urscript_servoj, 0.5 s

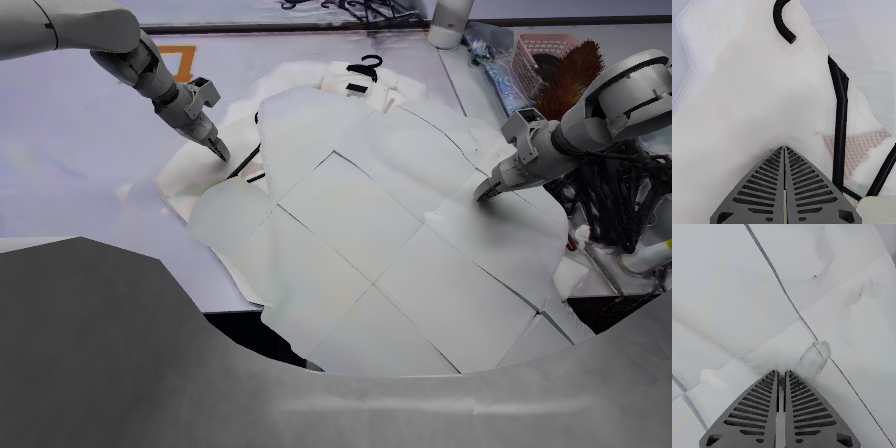R joints 62 -82 -158 -123 116 -41 -35, 279 -320 123, 26 5 -96, 21 -98 0, 7. L joints -12 56 101 -75 -73 56 -17, 454 351 77, 21 -12 -97, -48 -87 0, 0. Base. Head 0 59. Camera -112 26 653, 51 1 -86, 0 -100 -1
servoj([1.0741, -1.4394, -2.7557, -2.1464, 2.0307, -0.7239, -0.6052]) # right
rq_move(239) # right
servoj([-0.2049, 0.9815, 1.7667, -1.3060, -1.2698, 0.9774, -0.2992]) # left
rq_move(255) # left
set_base([0.000, 0.000, 0.0000])
set_head([0.0000, 1.0373])

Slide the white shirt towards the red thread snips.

servoj([1.0779, -1.4412, -2.7557, -2.1474, 2.0333, -0.7283, -0.6076]) # right
set_base([0.000, 0.000, 0.0007])
set_head([0.0000, 1.0350])
